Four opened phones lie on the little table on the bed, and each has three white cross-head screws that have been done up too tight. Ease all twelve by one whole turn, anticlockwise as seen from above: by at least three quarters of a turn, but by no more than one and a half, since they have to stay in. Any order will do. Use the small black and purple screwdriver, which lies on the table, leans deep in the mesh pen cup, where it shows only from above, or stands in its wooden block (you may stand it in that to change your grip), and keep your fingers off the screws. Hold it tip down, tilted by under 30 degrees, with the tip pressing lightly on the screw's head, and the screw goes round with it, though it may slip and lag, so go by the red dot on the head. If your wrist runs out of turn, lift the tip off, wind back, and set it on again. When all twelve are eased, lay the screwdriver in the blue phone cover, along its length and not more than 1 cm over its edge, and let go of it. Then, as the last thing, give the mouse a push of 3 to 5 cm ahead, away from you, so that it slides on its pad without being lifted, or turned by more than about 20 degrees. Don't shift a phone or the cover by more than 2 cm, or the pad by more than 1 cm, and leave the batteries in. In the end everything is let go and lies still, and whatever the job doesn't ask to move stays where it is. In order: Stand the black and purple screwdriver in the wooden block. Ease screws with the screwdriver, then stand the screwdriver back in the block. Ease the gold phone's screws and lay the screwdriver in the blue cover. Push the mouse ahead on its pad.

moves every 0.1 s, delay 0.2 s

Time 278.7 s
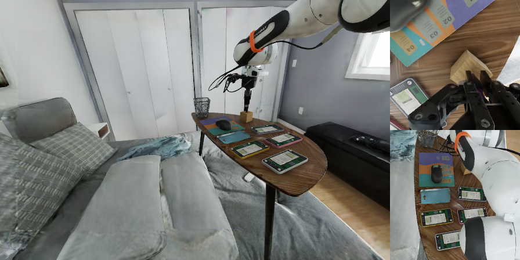C525 R568570452497600499532502595018e597483338

R500500498499500499523
R500500498499500499523
R500500497499500500514
R501500497499500500506
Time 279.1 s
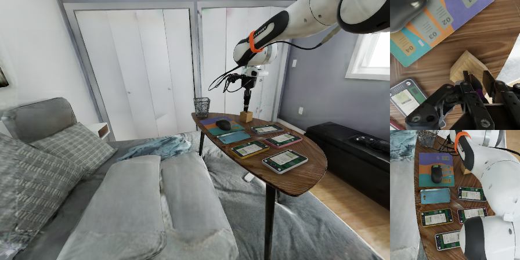C525 R568571453497600499532502595035e597483338

R501500497
R501500497
R501500498
R500499498
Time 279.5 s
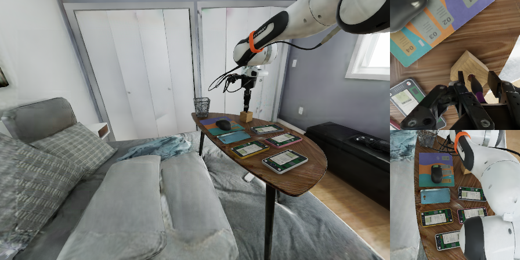C525 R568571453497600498532502595040e597483338

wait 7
R501499499
R502499499499500501500
R503500499498500502500
R505500499498500504500
R506500501498500504500
R506500501498500503500
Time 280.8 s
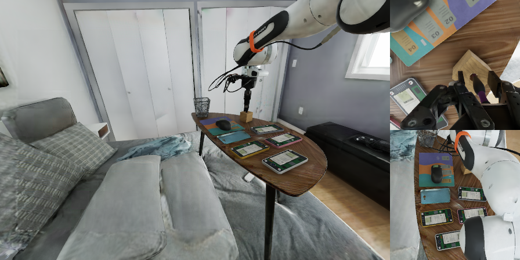C525 R568571452496600497532504595040e598483338

R504500501
hold
R499501502
R499502502
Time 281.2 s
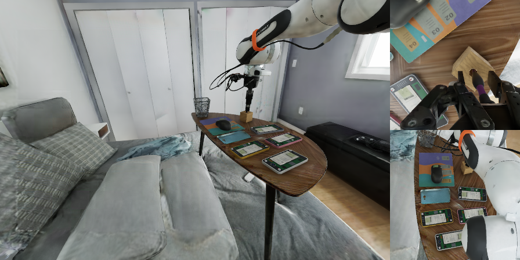C525 R570570452493600495532507594040e599483338

R499502502
R499502502
R500502502
R500502502
R500502502
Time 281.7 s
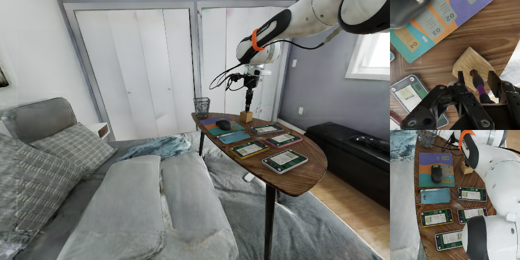C525 R570570452493600495532507594040e599483339

R500501501
hold
hold
R500500500500500500460
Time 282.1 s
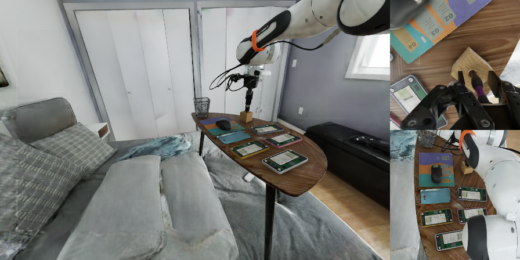C525 R570571452493600495532507594040e599484339

R500500500500500500460
R500500500500500500463
R500500500500500500472
R500500500500500500481
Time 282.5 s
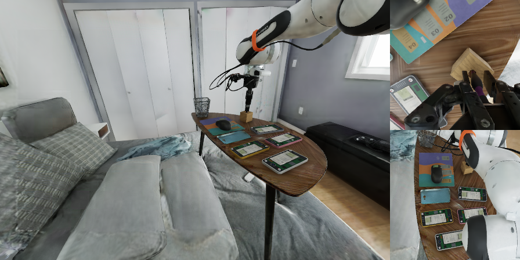C525 R570571452493600495532507594019e599484339

R500500500500500500483
R500500500500500500483
R500500500501500500483
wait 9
R500496499
R501492499
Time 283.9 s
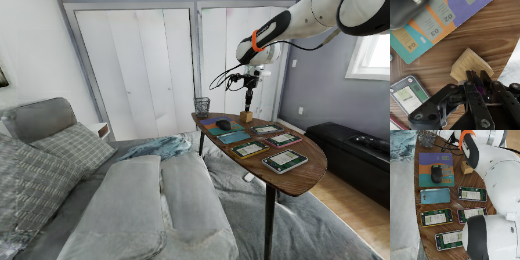C525 R570571452493600495532507595018e599484339

R501482498
R501472498
R501464498
R501460496
